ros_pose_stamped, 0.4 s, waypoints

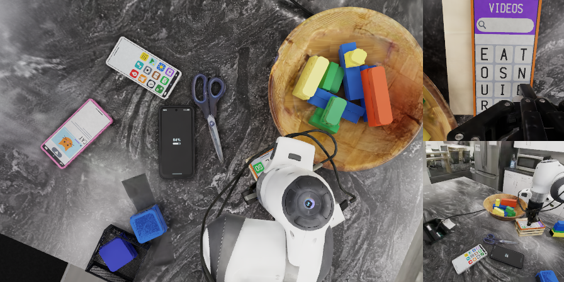R 440 65 96, -2 1 -100, -68 73 2, 0. Camera 499 204 972, -1 -1 -100, 25 -97 0
pose: {position: {x: 0.4399, y: 0.0649, z: 0.0956}, orientation: {x: 0.366, y: -0.930, z: -0.009, w: 0.008}}
gripper: {position: 0.0000}

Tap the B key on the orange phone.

pose: {position: {x: 0.4439, y: 0.0678, z: 0.0947}, orientation: {x: 0.359, y: -0.934, z: -0.001, w: 0.002}}
